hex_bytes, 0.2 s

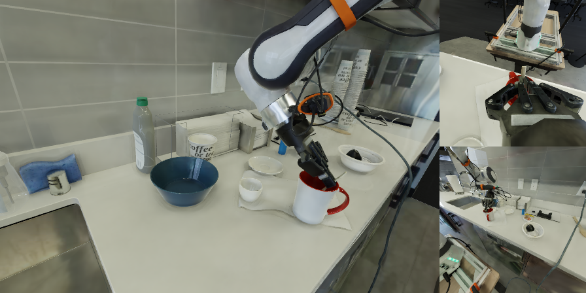R 274 260 409, 62 67 -41, -53 -3 -85, 11. Camera 378, 4 43 90, 100 -8 0

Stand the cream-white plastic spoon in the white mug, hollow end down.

7FD80180580B7FE809BAB
